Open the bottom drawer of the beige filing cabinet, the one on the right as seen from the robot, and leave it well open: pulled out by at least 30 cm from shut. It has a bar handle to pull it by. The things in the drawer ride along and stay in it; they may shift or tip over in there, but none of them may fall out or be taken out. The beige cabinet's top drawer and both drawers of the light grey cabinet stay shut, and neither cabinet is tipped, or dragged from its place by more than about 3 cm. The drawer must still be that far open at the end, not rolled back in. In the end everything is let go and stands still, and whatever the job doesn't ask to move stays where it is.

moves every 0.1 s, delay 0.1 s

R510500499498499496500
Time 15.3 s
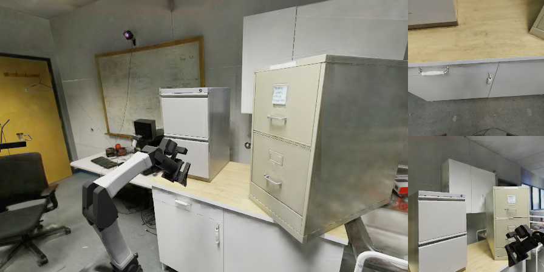C514 R468611451539569562585500447075

R520501498496499491500
R534501496493498485500
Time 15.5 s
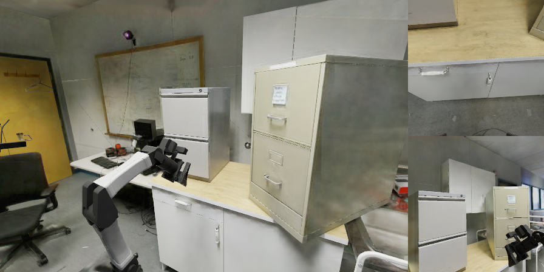C514 R469610451540567562585498447075

R543505494490497482500
R537509494489498485500
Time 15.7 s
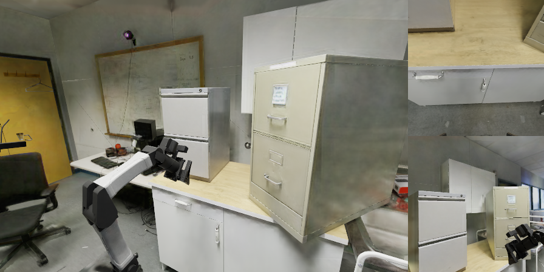C514 R475608450546563563585490448075

R539514494486497485500
R543517495485497483500
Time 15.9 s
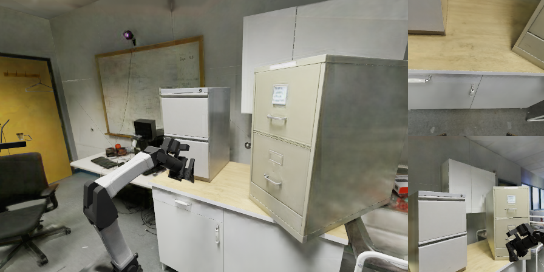C514 R479607450549562562584484449075

R537518495486498486500
R537523492484498487500
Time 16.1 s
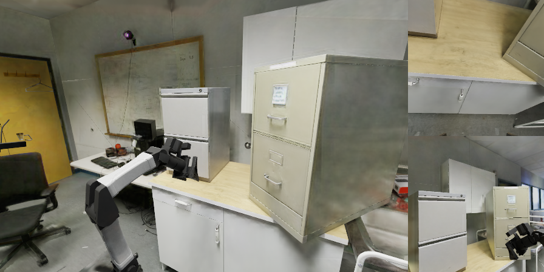C514 R485606450555558561583474450075

R541526492483498486500
R536526493484499489500
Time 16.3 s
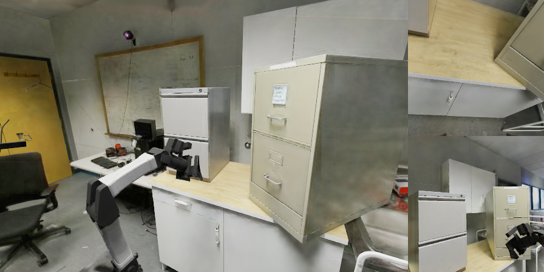C514 R492605449560553559580463452075

R537528492482499488500
R541527493483498486500
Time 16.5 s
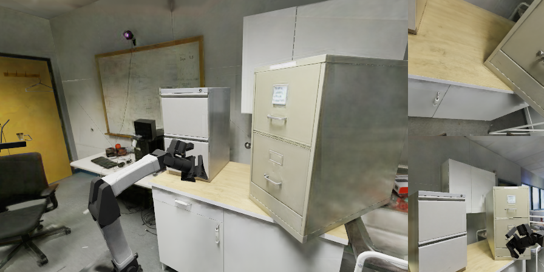C514 R496605449563552557578457454075

R535526492484498489500
R536530491482499489500
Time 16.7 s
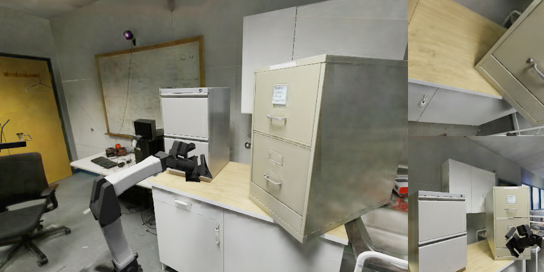C514 R502605449568548556573448456075

R540529493482498487500
R534529493484499490500
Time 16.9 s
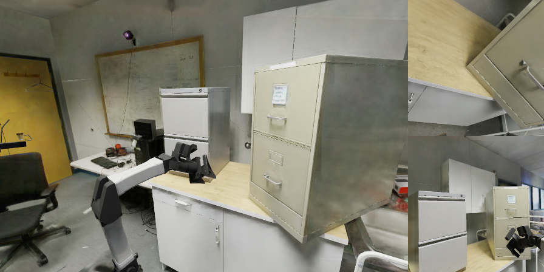C514 R507605448571544555569441458075

R535532492482499490500
R540530494482498487500
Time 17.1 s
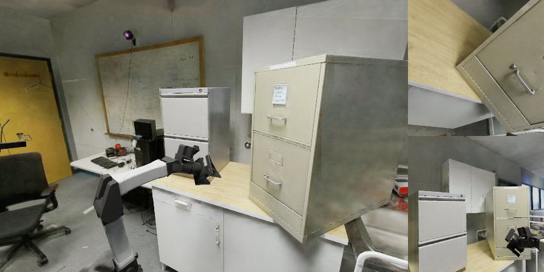C514 R513605447574540554564434461075

R534529494484499490500
R535534492482499491500
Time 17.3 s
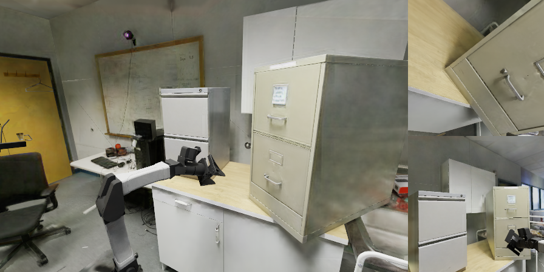C514 R520604447578534552556425465075

R539533495482498489500
R533532495484498491500
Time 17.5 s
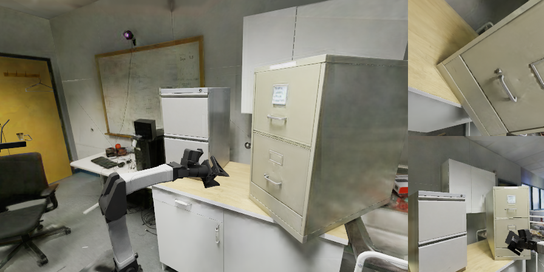C514 R524604447580530551551420467075

R534536496483498491500
R537535498483497489500
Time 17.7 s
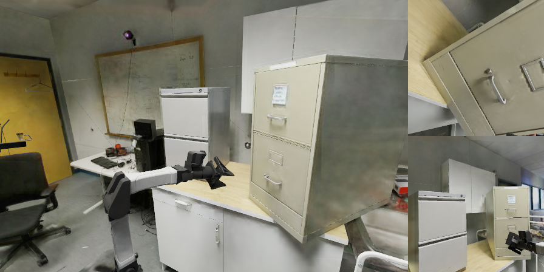C514 R531604446584524549542414471075

R531534499484497493500
R533539499482497493500
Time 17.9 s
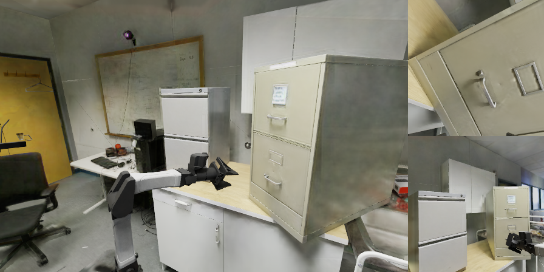C514 R536603445585519549535410474075

R537536502483496490500
R531535502485497492500
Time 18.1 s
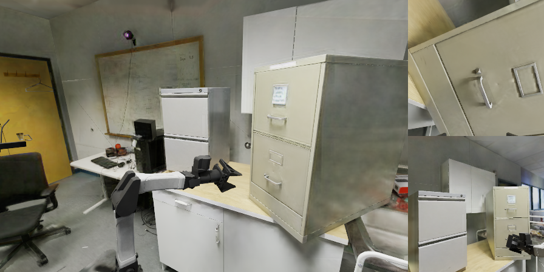C514 R541604445586515549528407478075

R532539502484497494500
R531535505485497493500
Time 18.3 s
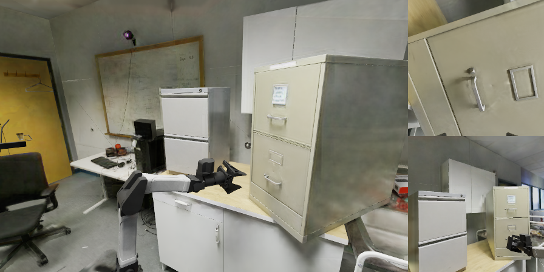C514 R547605445587510548520403484075

R531532505486497492500
R523529504488497496500
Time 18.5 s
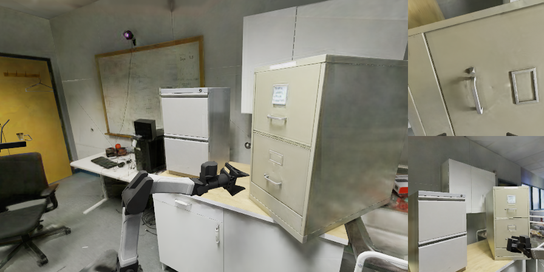C514 R550607445587508549516402487075

R520521505490497496500
R519513506492497494500
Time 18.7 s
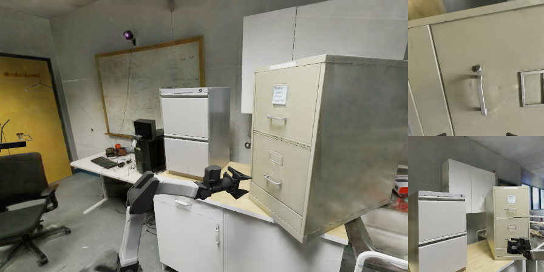C514 R553610446587508549513401492075

R519511506493498494500
R518517505493498496500
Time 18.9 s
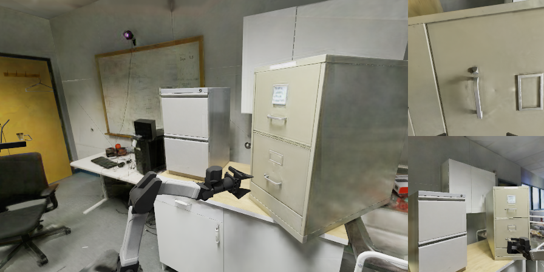C514 R555609446587504550508401494075

R517520505493499498500
R516520504493499498500
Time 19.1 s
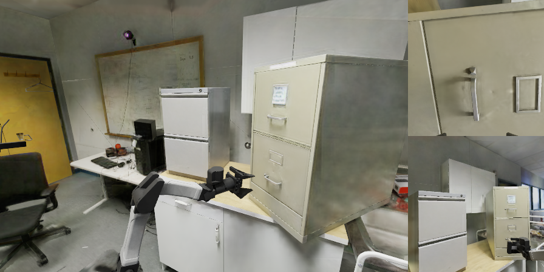C514 R557608447587502550505400496075

R515518504494499498500
R515517504494499498500
